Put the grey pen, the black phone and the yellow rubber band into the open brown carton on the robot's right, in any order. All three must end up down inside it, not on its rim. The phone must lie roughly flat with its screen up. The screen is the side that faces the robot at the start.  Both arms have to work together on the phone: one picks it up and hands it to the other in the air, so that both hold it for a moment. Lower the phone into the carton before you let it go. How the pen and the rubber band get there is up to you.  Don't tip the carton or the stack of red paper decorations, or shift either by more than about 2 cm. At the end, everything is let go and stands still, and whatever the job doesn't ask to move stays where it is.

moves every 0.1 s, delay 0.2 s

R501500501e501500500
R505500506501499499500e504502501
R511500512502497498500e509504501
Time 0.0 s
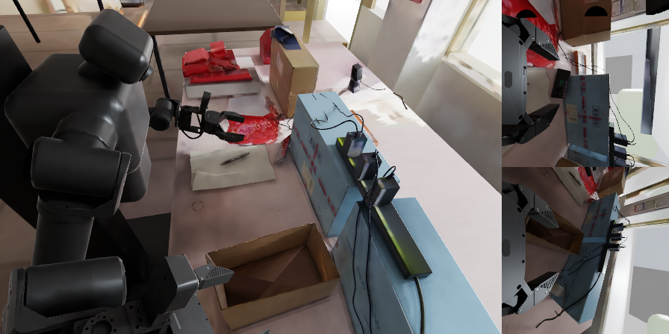C547 R506629290570558542555495417108e407645288 L502667459597526502502499400108e354643453

R517499520504495497500e514505502
R522498526505494496500e518506502
R525496532506493496500e522507503
R528494539506491495500e527508504
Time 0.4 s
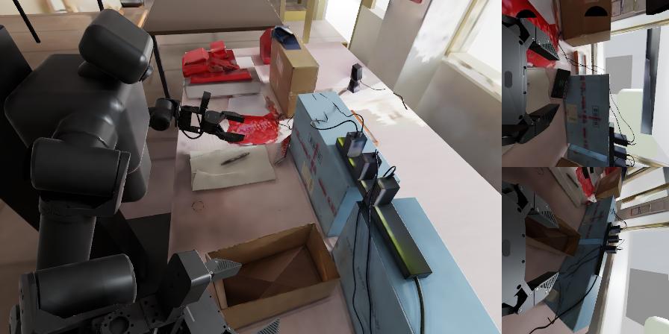C547 R512629296569554548559496419108e411647288 L502667459597526502502499400108e354643453

R531492546506490494500e531508505
R531489554507489494500e533507506
R530486561507487494500e537505506
R529483566507486494500e540504507
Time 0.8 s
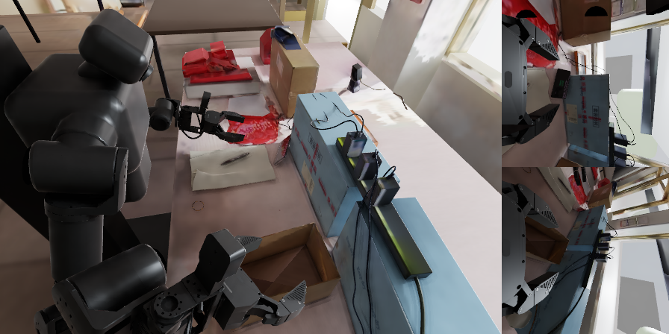C547 R525626317565542563570498429108e424650291 L502667459597526502502499400108e354643453

R526480571507486494500e542502508
R521477577506486494500e544500509
R515476580504485494500e545497510
R508476584503484495500e546494511
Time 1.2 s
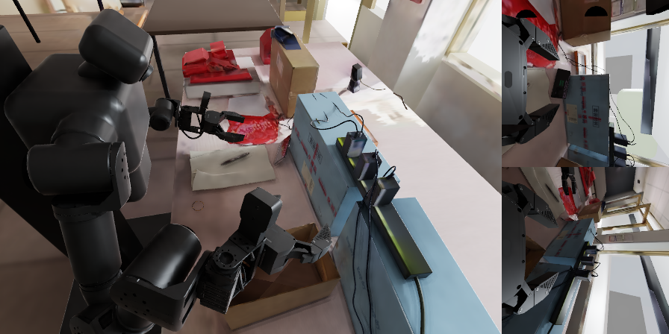C547 R535620342557532576580498441108e438651293 L502667459597526502502499400108e354643453

R501477585502484495500e546491511
R494479584500484495500e544488511
R488483582498485496500e544485511
R482487579497485496500e542482511
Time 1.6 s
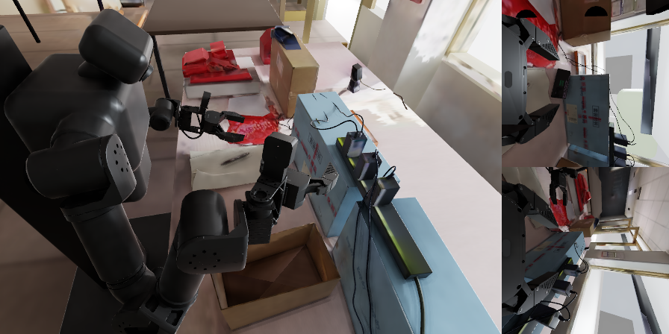C547 R537611375541527587591494459108e455647297 L502667459597526502502499400108e354643453

R476493575495486496500e540479511
R473500569493488496500e538477511
R470507563491489496500e536475510
R470514555489490496500e534473509
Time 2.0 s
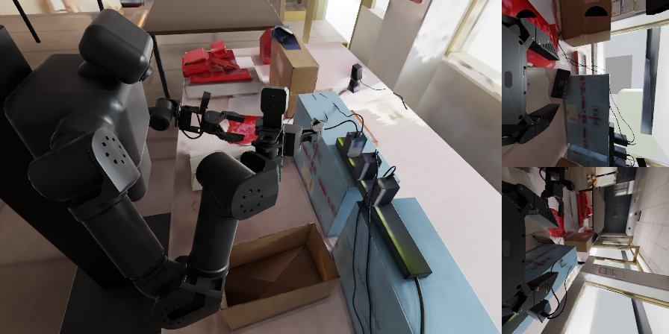C547 R527609409525532592597487478108e472639302 L502667459597526502502499400108e354643453

R471521546488491496500e531472508
R473527537487493496500e527472507
R476532529487494496500e524471506
R481535520486496496500e522471505
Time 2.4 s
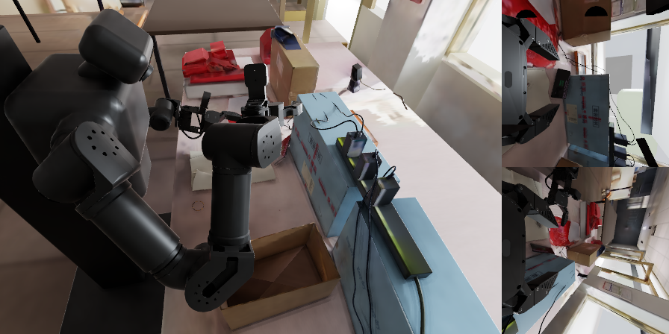C547 R517617425518544588598481490108e483630305 L502667459597526502502499400108e354643453

R487538511485498496500e520471505
R491538504485499495500e517472504
R496538498486500495500e514473502
R500537493486501495500e512475501
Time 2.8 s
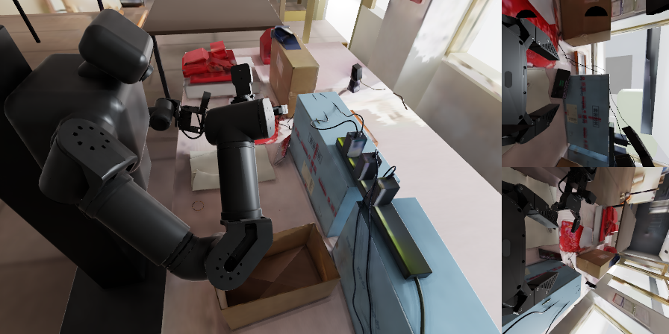C547 R511633431518561577596474498108e491618307 L502667459597526502502499400108e354643453

R504534488487502495500e510476501
R505530485488502495500e508478500
R508527484489502495500e506481499
R508523484491502496500e505483499
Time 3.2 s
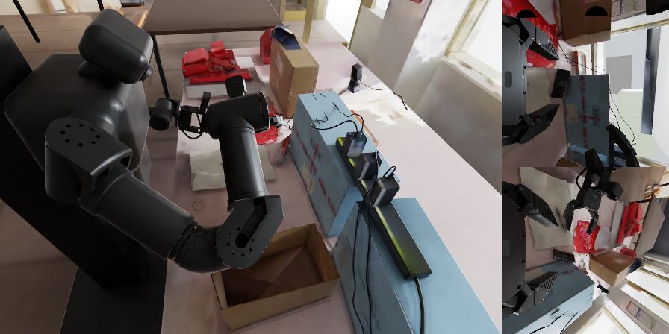C547 R512645427524571566595468500108e495610307 L502667459597526502502499400108e354643453

R508519484492502497500e504485499
R508514487493502497500e503488500
R507509490495502497500e502492500
R503505494e501495500
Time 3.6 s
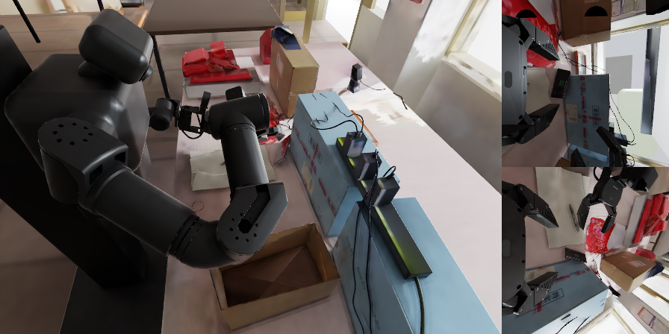C547 R515653421529577557593464501108e496604307 L502667459597526502502499400108e354643453

R501502498e500498499
hold
hold
hold
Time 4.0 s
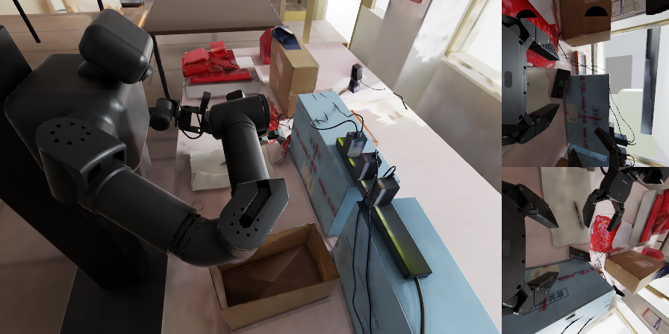C547 R515655420531578555593463501108e497603307 L502667459597526502502499400108e355643454

hold
L511506506503504500477
L521511512507507500477
L528514519510509501480e529512545
L530515519510510501489e532509546
L525512517509509500500
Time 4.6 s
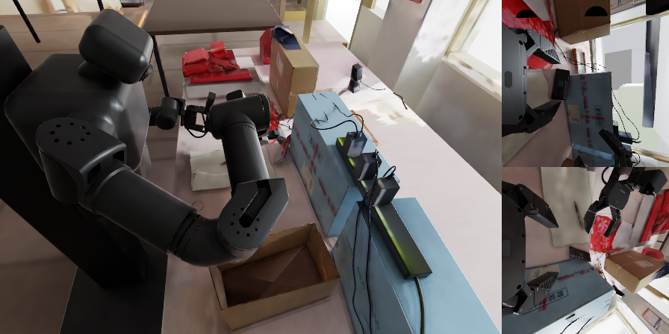C547 R515655420531578555593463501108e497603307 L511672463596527493491509401086e362646463

L519509513510510500500
L517508511513512500500
L514505510515512500500
L510504507515512500500
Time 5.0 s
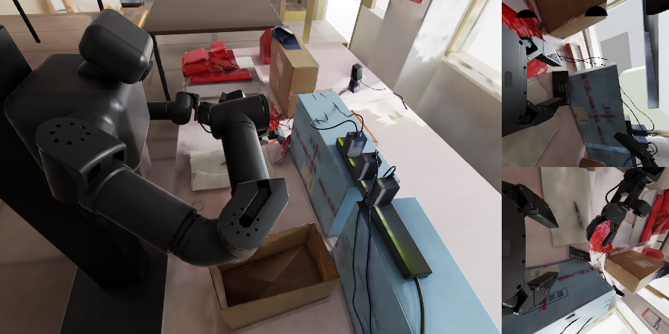C547 R515655420531578555593463501108e497603307 L518675467594529484477522405085e371647476

L507503504514513500500
L507504505514513500500
L508504505514513500500
L508504505514513500500
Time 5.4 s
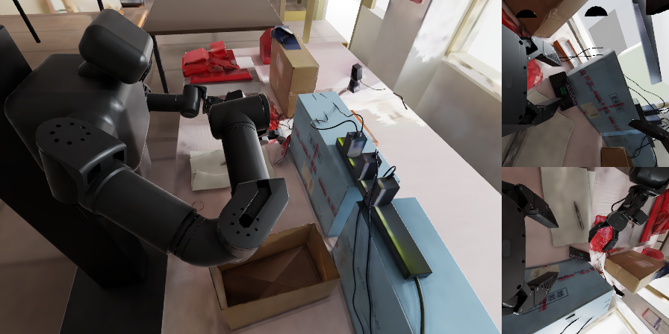C547 R515655420531578555593463501108e497603307 L521677469590534472458543420085e379643489

L508504505515513500500
L508504505515513500500
L508504505514513500500
L508504506514513500500
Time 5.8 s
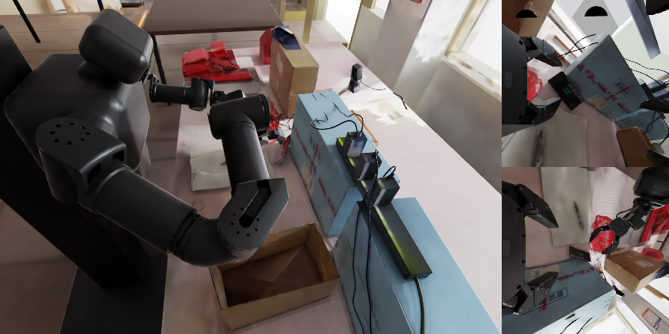C547 R515655420531578555593463501108e497603307 L524679471584540464446557437085e387640496

L508504506514513500500
L508503505514513500500
L508504505515513500500
L508503505515513500500
